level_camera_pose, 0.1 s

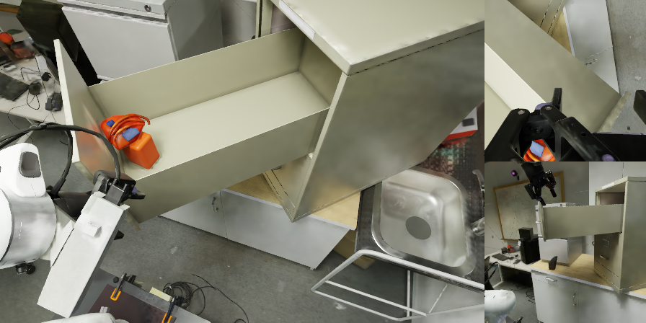R -199 450 193, 29 86 43, -48 52 -71, 75. Camera 1099, -1 83 56, 100 1 0
R450612298529586543452552429075

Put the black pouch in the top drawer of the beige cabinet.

R442620291527586542452550428075
